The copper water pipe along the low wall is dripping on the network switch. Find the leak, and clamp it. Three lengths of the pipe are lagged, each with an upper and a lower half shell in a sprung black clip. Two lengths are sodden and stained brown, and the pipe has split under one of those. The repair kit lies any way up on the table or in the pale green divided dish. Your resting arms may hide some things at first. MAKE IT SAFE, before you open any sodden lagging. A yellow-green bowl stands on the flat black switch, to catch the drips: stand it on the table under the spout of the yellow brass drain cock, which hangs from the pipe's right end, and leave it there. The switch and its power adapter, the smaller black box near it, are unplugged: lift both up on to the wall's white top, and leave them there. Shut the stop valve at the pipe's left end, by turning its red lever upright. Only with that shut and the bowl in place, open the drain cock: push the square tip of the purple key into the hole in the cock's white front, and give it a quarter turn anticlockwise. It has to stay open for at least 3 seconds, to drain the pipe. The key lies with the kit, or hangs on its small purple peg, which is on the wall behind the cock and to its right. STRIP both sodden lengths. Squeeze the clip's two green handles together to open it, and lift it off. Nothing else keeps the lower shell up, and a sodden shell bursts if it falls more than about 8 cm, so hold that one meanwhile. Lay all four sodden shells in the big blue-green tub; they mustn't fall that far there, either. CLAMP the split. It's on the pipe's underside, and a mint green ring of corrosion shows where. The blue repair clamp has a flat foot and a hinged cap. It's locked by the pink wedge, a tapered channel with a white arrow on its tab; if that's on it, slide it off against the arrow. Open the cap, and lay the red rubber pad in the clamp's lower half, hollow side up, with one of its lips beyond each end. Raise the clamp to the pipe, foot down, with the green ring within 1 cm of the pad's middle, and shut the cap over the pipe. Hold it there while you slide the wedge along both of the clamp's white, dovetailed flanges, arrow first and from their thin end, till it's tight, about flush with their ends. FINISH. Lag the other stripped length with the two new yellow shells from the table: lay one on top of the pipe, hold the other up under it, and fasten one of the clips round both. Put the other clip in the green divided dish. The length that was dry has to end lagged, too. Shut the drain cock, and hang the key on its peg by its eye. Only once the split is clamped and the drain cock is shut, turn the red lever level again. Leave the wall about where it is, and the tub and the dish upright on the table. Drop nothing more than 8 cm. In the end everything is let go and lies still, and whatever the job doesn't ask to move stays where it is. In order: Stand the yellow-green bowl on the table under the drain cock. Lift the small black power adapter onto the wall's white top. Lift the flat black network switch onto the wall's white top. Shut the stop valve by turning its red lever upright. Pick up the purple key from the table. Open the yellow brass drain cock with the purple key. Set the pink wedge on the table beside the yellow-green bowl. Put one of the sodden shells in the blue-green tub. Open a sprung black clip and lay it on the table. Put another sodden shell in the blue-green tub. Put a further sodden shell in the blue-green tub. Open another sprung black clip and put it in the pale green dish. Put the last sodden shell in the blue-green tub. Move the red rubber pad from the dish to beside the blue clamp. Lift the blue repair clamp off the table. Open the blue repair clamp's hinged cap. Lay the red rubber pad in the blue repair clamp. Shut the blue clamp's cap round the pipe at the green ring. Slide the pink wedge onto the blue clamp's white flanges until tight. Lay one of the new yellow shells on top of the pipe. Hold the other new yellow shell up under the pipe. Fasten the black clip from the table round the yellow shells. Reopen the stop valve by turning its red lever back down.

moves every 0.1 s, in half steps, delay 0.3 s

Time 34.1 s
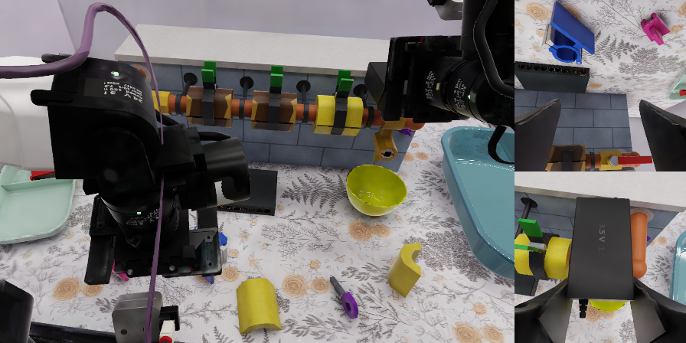C544 R556566366493541591600498509058 L474596322494597525401498487086

R500500500500500500490
R495498513
R493498509
R495498509
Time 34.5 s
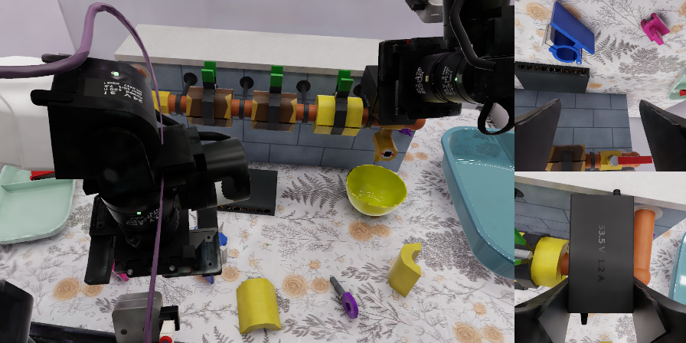C544 R556572367493552585599496510059 L474596322494597525401498487086

R494478501504498500490
R493456493508496501490
R493446489510496501490
R492436483512494503490
R493414489517494504490
R496392498523494507490
R493370509529492509490
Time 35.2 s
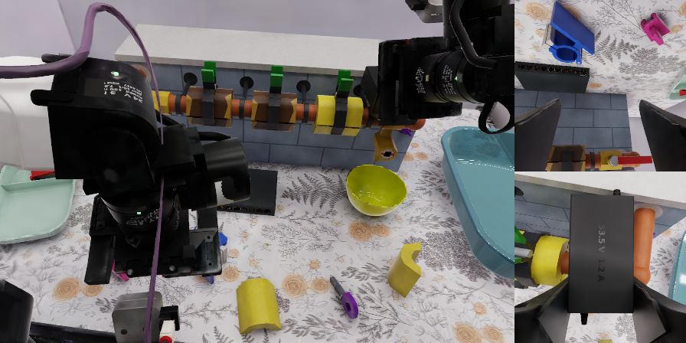C544 R557572366493553585599496510059 L474596322494597525401498487086

R492354517536490512490
R488358517535490510490
R490372517535490510490
R490394515529490507490
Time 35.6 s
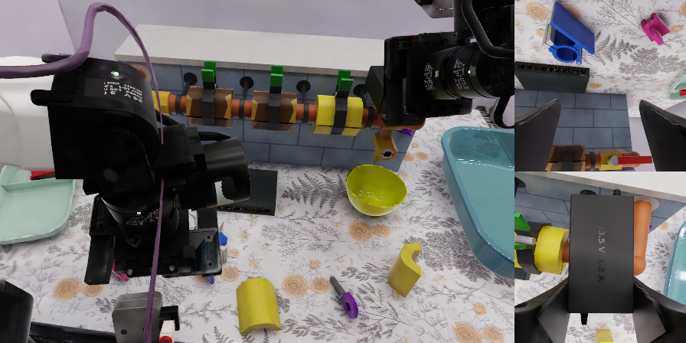C544 R557568364493554584599496511059 L474596322494597525401498487086

R489410513527492507490
R491414513525492505490
R489416513525492507490
R489416513525494507490
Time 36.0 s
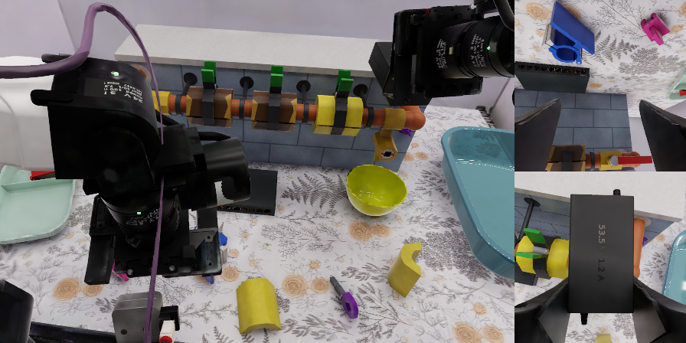C544 R557561364491549587599497513059 L474596322494597525401498487086

R489414513527494507490
R491420513525494507490
R493438511521496506490
R495462509515498504490
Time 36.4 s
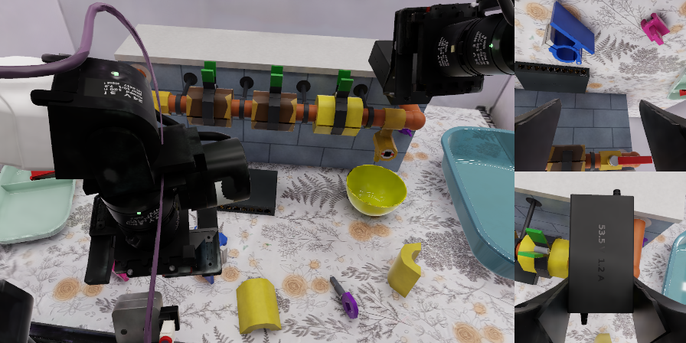C544 R557559364489548587599497514059 L474596322494597525401498487086

R497486508506500501490
R499502506
R498506504
R498506502
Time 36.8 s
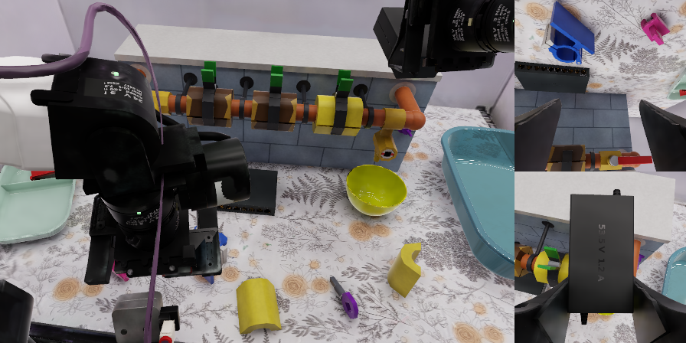C544 R556550365487539591599498515059 L474596322494597525401498487086

R498506502
R498508502
R498506502
R500506502
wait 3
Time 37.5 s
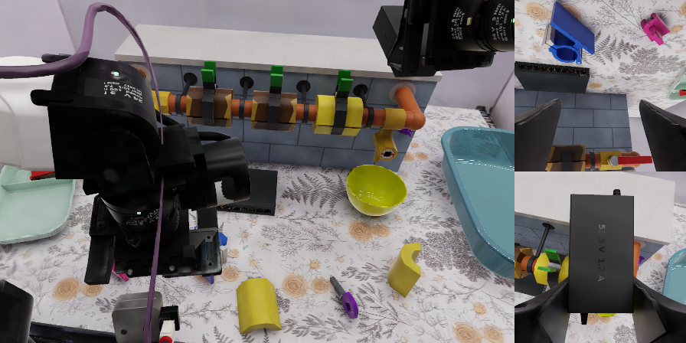C544 R556550366487539591599498515059 L474596322494597525401498487086

hold
R499508524494500499490
R496516549488500497490
R491520576479500496490
R490530584473500495490
R491534580469498494490
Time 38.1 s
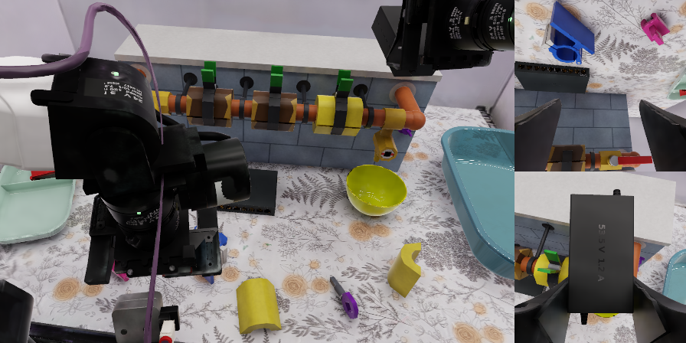C544 R555550368487539591599498515059 L474596322494597525401498487086

R490534574469496495490
R492534569467496496490
R492536569465496494490
R493544565465496494490
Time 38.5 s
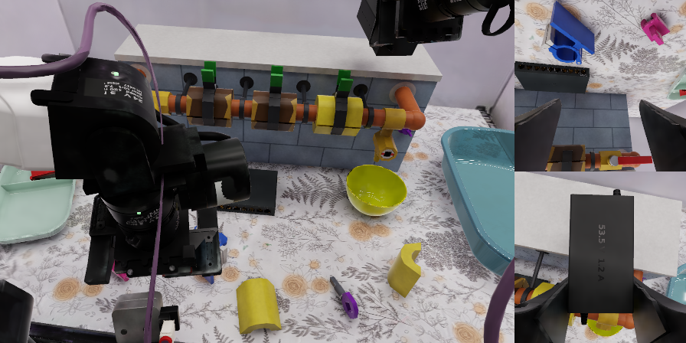C544 R553551384489547588599498514059 L474596322494597525401498487086

R493552559463496492490
R500564532465496494490
R501566510469496494490
R508568479475496495490
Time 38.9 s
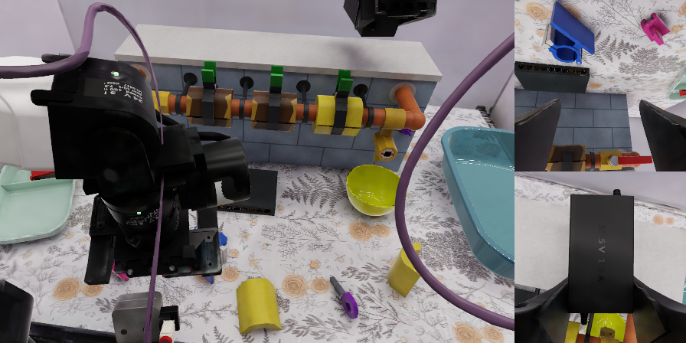C544 R551551401489554583599498514059 L474596322494597525401498487086

R508554469484496498490
R507550471490496499490
R505546473494496501490
R504514479
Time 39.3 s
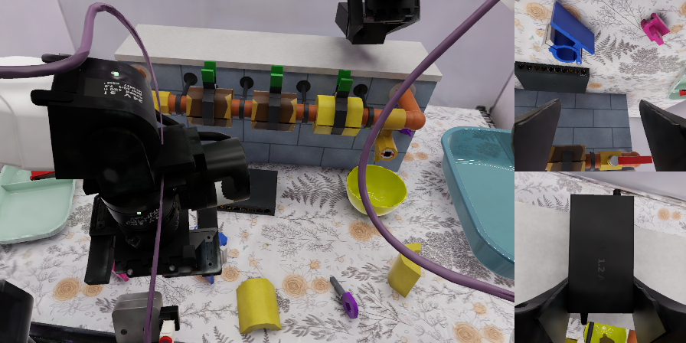C544 R550559406491562578599497514059 L474596322494597525401498487086

R502504480502496502490
R502504480
R502504480
R502504480
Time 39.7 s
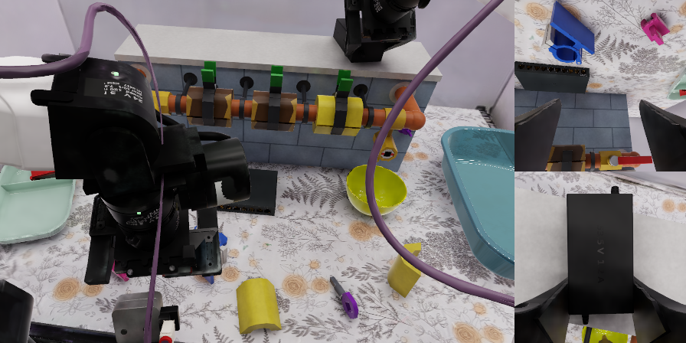C544 R551566405491564576599497515059 L474596322494597525401498487086

R502506480
R502506480
R504506481
R502506486
